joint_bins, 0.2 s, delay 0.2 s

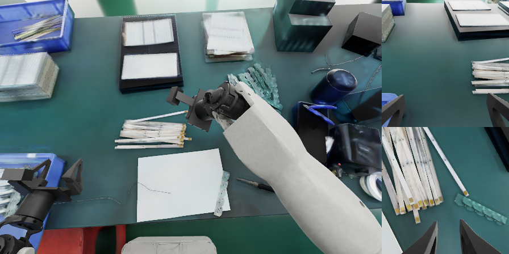R joints -27 -38 40 97 9 -45 53, 612 -115 119, 33 40 -86, 92 -33 20, 24. L joints -30 3 2 -125 5 25 1, 451 234 134, 94 -3 -35, -3 -100 3, 89. Camera 333 -113 624, 42 0 -91, 0 -100 0

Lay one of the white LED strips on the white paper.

111 142 144 100 137 151 146 69 128 128 128 128 128 128 128 253
